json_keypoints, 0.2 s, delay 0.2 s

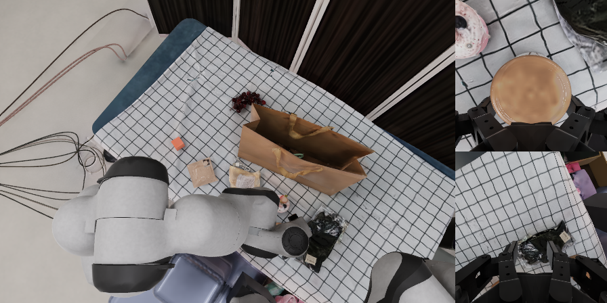R 342 -436 283, 0 0 -100, -87 50 0, 40. L 259 -166 43, 0 0 -100, -49 -87 -1, 85. Camera 187 -16 1079, 23 15 -96, 56 -83 0
{"right": {"points": [342.5, -436.0, 403.0, 368.4, -450.9, 282.9, 316.0, -421.0, 283.0]}, "left": {"points": [258.9, -166.9, 163.4, 233.7, -212.3, 43.1, 284.7, -120.5, 43.6]}}

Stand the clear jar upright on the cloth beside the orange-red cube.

{"right": {"points": [342.5, -436.0, 402.9, 386.0, -460.5, 282.8, 298.4, -411.4, 283.1]}, "left": {"points": [259.1, -167.2, 162.9, 243.8, -194.9, 42.7, 275.5, -138.2, 43.1]}}
